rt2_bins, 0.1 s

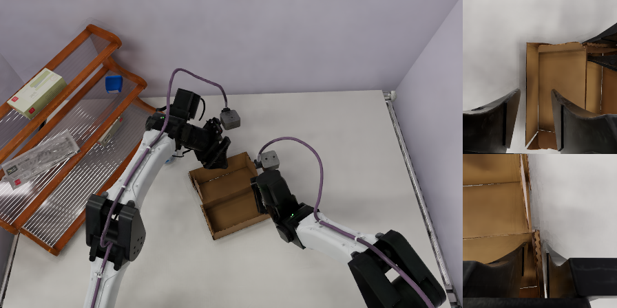R 398 -103 21, 72 16 -67, 25 -97 5, 27. L 488 10 72, 6 -74 -67, -91 -31 26, 48. Camera 58 13 918, 46 -3 -89, -4 -100 1

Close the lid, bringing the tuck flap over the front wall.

0 128 128 128 128 128 128 173 128 128 129 127 128 127 114
